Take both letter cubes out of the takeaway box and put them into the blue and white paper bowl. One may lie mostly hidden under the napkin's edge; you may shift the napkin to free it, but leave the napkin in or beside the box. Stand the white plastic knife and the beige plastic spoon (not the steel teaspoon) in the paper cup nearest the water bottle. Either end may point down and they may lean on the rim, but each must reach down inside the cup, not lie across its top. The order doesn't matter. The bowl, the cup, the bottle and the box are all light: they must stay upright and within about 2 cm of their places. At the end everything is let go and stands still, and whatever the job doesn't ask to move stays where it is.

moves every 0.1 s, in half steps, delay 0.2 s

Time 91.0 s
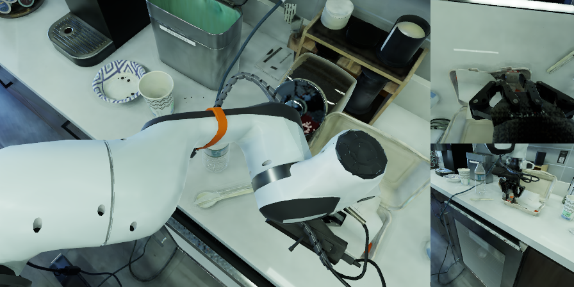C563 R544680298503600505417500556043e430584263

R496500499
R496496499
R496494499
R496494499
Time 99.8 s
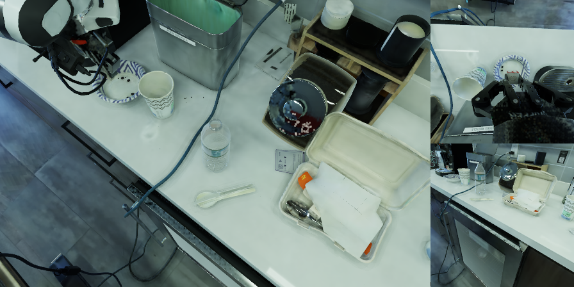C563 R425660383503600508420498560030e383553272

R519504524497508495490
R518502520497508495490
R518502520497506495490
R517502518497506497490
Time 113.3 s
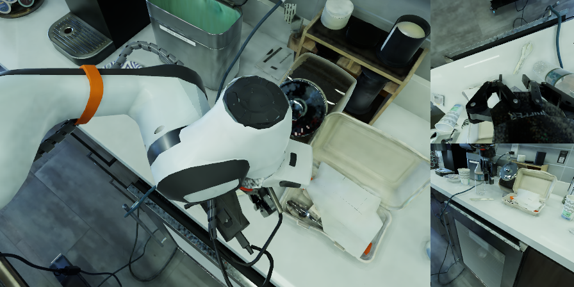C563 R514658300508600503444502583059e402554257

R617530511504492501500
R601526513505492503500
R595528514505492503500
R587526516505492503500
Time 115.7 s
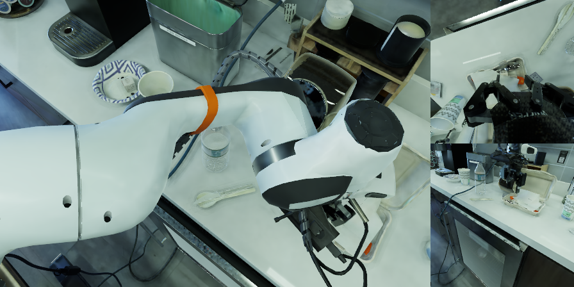C563 R546666299506600505440500580070e427580263

R499494504
R496496501
R496498499
R495500497
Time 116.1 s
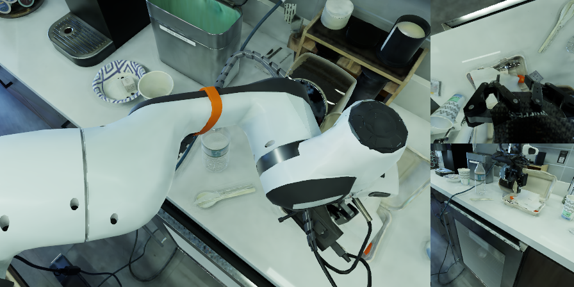C563 R547666300507600505440500580070e428581263

R495500497
R495500497
R495500497
R495500497
R495500497
R495500497
R495500497
R498498499
hold
R498496499
R498496499
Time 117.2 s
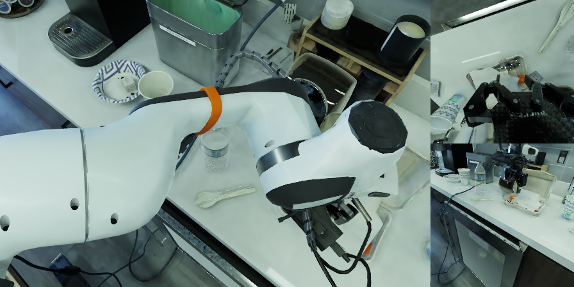C563 R546666300506600505440500580070e428581263

R492526500500498500471
R486556502500496500471
R484576502499494498474
R486582504499494498483
R491576504501496498492
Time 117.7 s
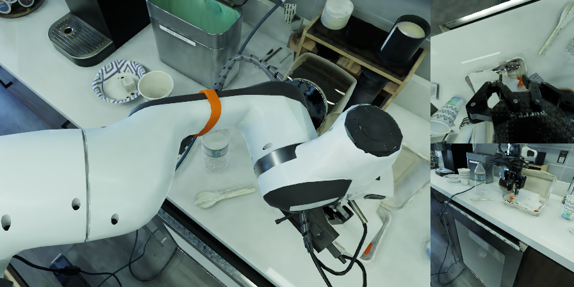C563 R545670300505600505440500580054e428581263

R510556499
R527542493
R543526489503496495507
R550518487503498495507
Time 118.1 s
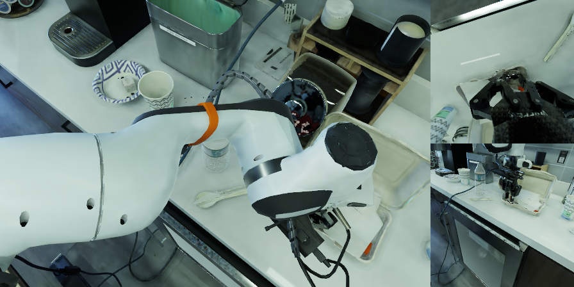C563 R542679299505600504439500579041e428581264

R551512491503498495506
R552512501503496495500
R550512508503494497500
R548514510504492499500
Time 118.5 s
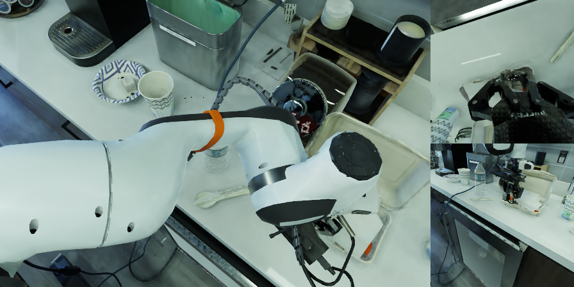C563 R545680296506600504439501579049e429583263

R540514510504494499500
R537514515504492499500
R536514517504492501500
R535514522504490501500
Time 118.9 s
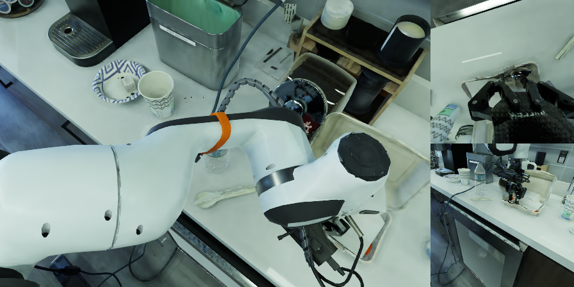C563 R548681296507600504437501578049e431586263

R535512522504490501500
R531514517504492499500
R528514511504494499500
R522512507
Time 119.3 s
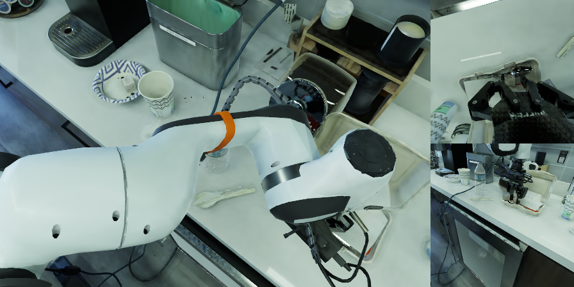C563 R550681298506600504435501576049e433589263

R520512505
R520510505
R518510506
R520506505
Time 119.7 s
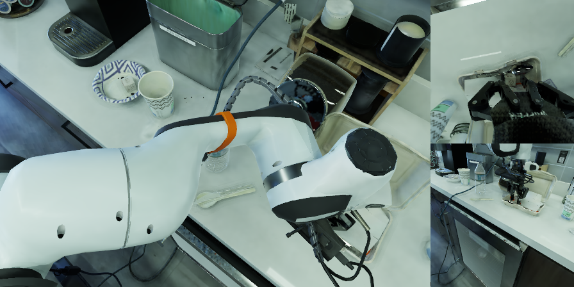C563 R551681298506600504434501575048e434591263

R520498507
R517490508
R511490510
R504490507
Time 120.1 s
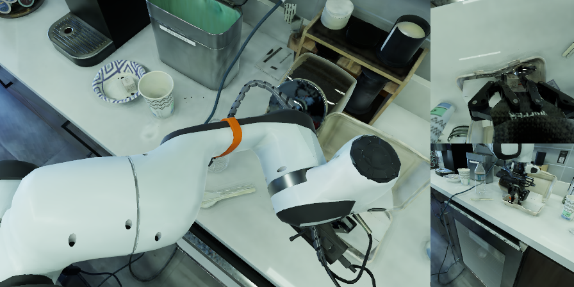C563 R552684298505600505433500575048e435594262

R501492504
R498496501
R496498499
R496500499
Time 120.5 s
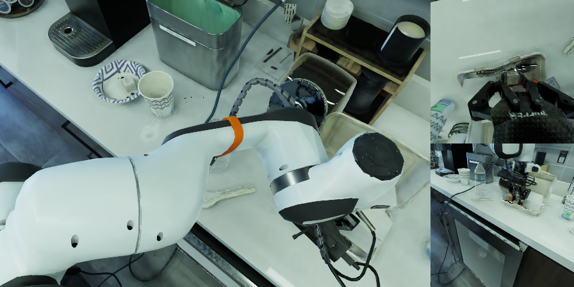C563 R554682299506600506433500574048e436595262

R495500497
R495500497
R495500497
R495500497
R495500497
R495500497
R496500499
R498498499
R498496499
R498496501
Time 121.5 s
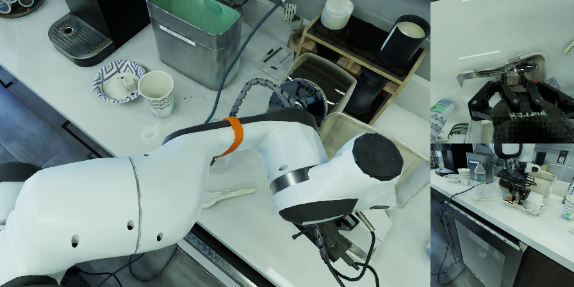C563 R553683299506600506433500574048e436595262

R500496500
R500496500
hold
hold
hold
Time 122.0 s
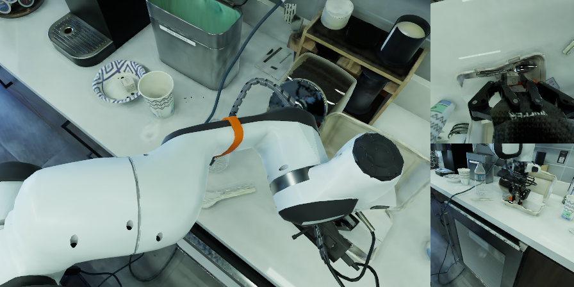C563 R553682299506600506433500574048e436595262

hold
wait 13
R500500500500500500460
R500500500500500500460
R500500500500500500460
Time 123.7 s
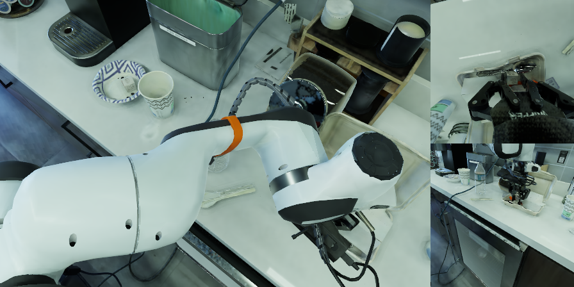C563 R553682299506600506433500574047e435594262

R500500500500500500463
R500500500500500500469
R500500500500500500469
R500500500500500500469
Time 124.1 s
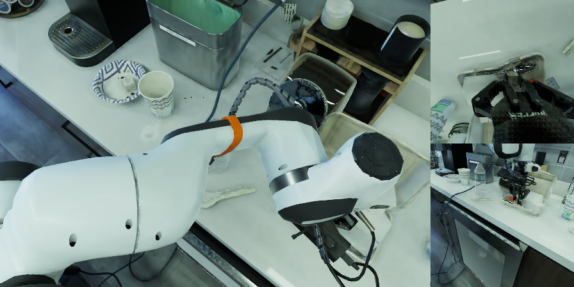C563 R553682299506600506433500574030e435594262

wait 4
R485456500
R472410497
R432388499500502500490
R393384501499504502490
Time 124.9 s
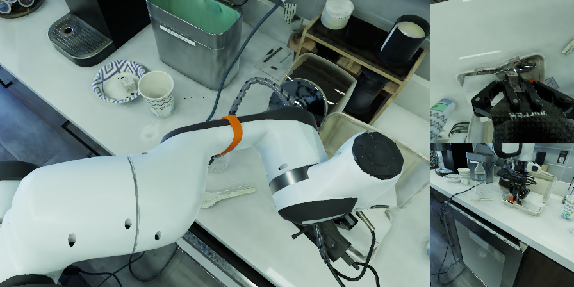C563 R553681299507600506433500574030e434592262

R368412502499506504490
R363442499497506505490
R366468494497506503490
R396484490494504502490
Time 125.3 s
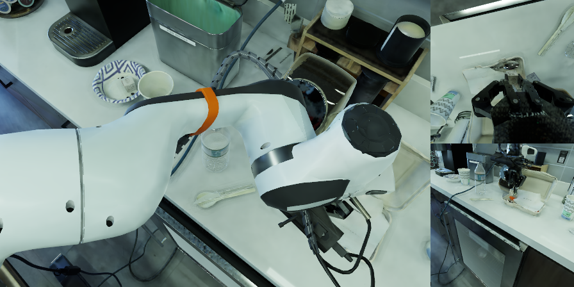C563 R543665301507599507434499575030e426577262

R400486491496504499490
R403482493496504499490
R398476496496506499490
R417476497496504499490
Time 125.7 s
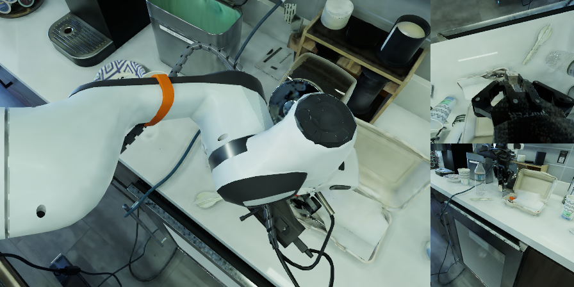C563 R528662302506600507436498576030e415564260

R415472500495504497490
R411470501495504497490
R405470502495504497490
R422474502497502497490
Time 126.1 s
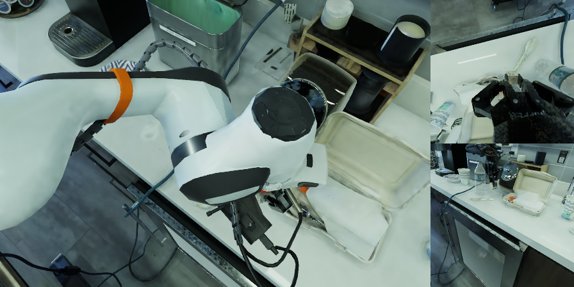C563 R516660303505600507437498578030e406557258

R421472506497502495490
R418472511497504495490
R411472517497504495490
R428474517497504497490
